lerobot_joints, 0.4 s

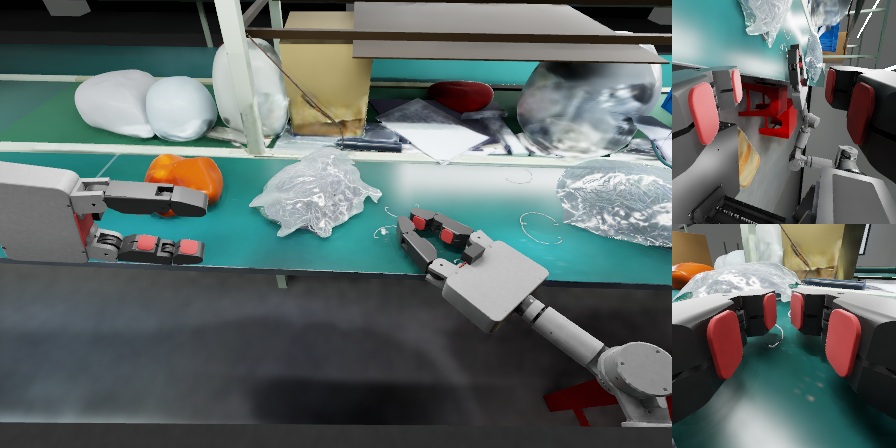R joints 94 -99 91 99 61 -43 114, 666 -165 35, 80 60 -5, 60 -80 -2, 28. L joints -112 -41 92 -91 -117 85 -23, 536 260 139, 18 -93 -31, 0 -32 95, 106. Torso joints 374. Base. Head 0 46. Camera 137 1 574, 69 0 -72, 1 -100 0
{"right_j1.pos": 94.4, "right_j2.pos": -98.7, "right_j3.pos": 90.7, "right_j4.pos": 99.5, "right_j5.pos": 60.9, "right_j6.pos": -42.6, "right_j7.pos": 114.4, "right_grip.pos": 26, "left_j1.pos": -111.9, "left_j2.pos": -41.4, "left_j3.pos": 92.2, "left_j4.pos": -90.6, "left_j5.pos": -117.4, "left_j6.pos": 85.0, "left_j7.pos": -22.8, "left_grip.pos": 100, "t1.pos": 373.6, "forward.pos": 0.0, "left.pos": 0.0, "turn_left.pos": 0.0, "pan.pos": 0.0, "tilt.pos": 45.8}

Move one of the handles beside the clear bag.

{"right_j1.pos": 94.5, "right_j2.pos": -98.5, "right_j3.pos": 90.3, "right_j4.pos": 98.9, "right_j5.pos": 61.2, "right_j6.pos": -42.0, "right_j7.pos": 114.3, "right_grip.pos": 44, "left_j1.pos": -111.9, "left_j2.pos": -41.4, "left_j3.pos": 92.2, "left_j4.pos": -90.6, "left_j5.pos": -117.4, "left_j6.pos": 85.0, "left_j7.pos": -22.8, "left_grip.pos": 100, "t1.pos": 373.6, "forward.pos": 0.0, "left.pos": 0.0, "turn_left.pos": 0.0, "pan.pos": 0.0, "tilt.pos": 45.8}
